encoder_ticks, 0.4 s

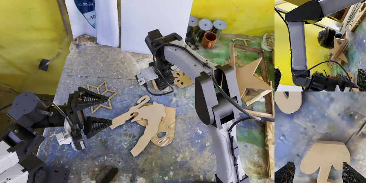R joints 30 133 110 -65 0 -87, 396 -79 44, 3 1 -100, 89 45 4, 58. L joints -29 39 19 23 50 69, 151 75 277, 18 -98 2, -31 -8 -95, 93. Camera -79 -32 834, 47 4 -88, 9 -100 0
2392,3562,3304,1307,2051,1061,58,1719,2493,2262,2309,2621,2837,93

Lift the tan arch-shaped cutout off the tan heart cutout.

2504,3497,3253,1337,2050,1185,58,1719,2493,2262,2309,2621,2837,94
